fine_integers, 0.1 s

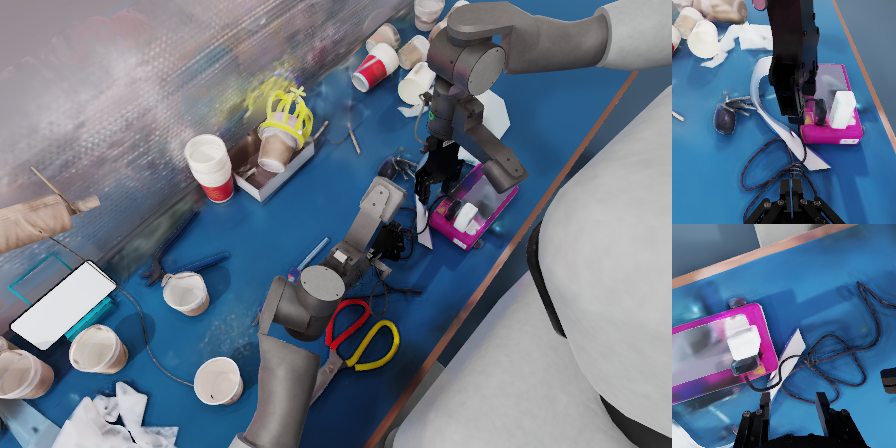R 276 -279 119, -15 9 -98, 27 96 5, 43. L 286 -179 106, 7 -87 -49, -100 -8 0, 2. Camera 114 158 765, 33 -36 -87, -72 -69 1
27587,-27850,11854,-4018,-29536,-1069,4285,28628,-17925,10633,16476,-15209,9700,181

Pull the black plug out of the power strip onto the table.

25793,-30804,11282,-480,-30322,-246,4254,27235,-23105,9154,15901,-15425,9538,112
